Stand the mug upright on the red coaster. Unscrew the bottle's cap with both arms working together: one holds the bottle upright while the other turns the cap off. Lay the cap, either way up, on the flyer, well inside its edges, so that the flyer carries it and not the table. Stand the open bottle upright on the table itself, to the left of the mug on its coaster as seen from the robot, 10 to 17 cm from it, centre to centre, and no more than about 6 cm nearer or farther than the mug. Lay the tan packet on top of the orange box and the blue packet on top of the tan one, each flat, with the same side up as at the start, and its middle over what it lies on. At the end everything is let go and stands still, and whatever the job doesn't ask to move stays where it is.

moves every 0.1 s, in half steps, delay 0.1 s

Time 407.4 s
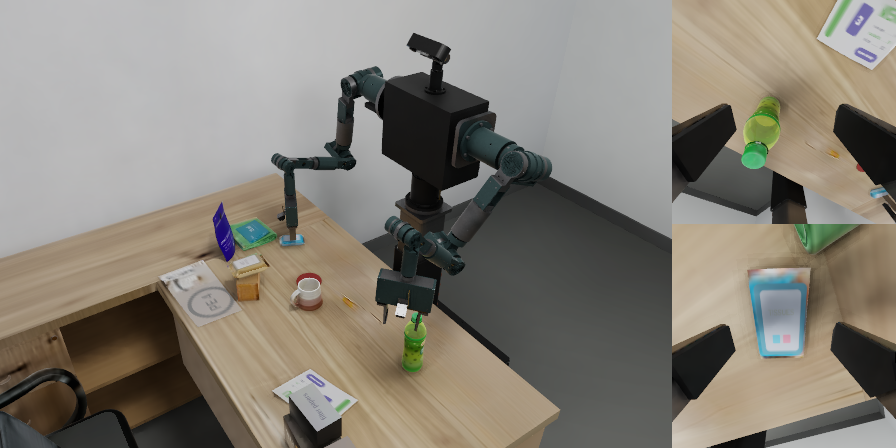C534 R456830731500600500490500600079e511783791 L542785556496600500404496528080e585770605

hold
hold
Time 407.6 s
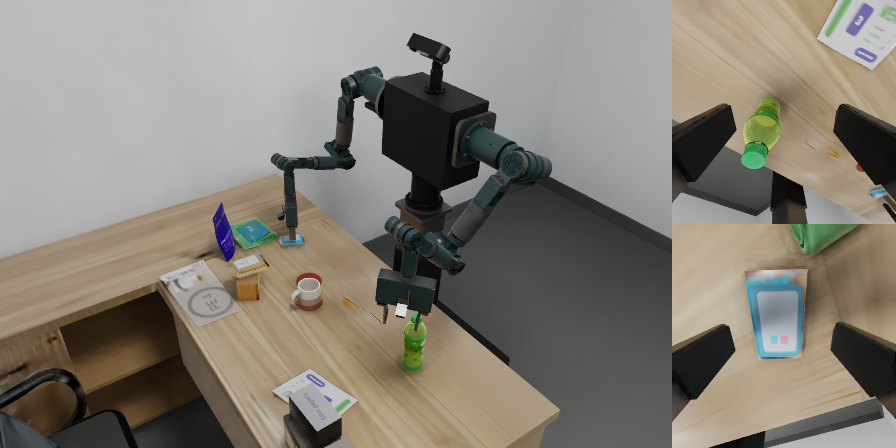C534 R456830732500600500490500600079e511783791 L542785556496600500404496528080e585770605

R498524496500498500492
R496548492500498500492
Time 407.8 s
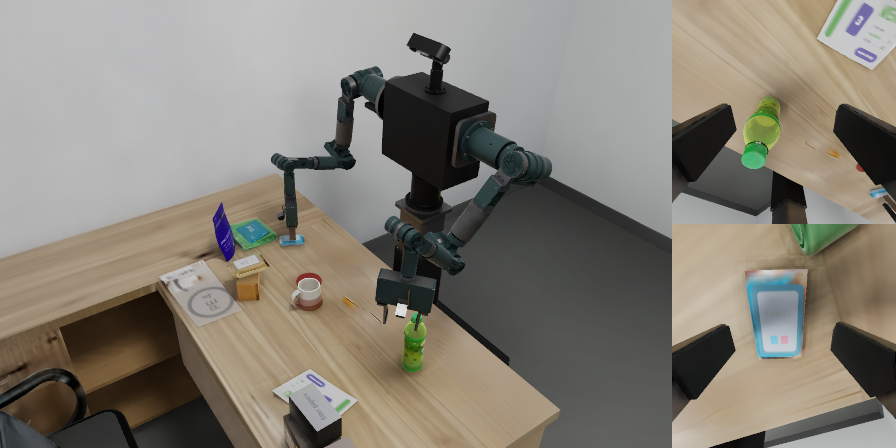C534 R456831731500600500490500600077e511783791 L542785556496600500404496528080e585770605

R501550496
R501544498
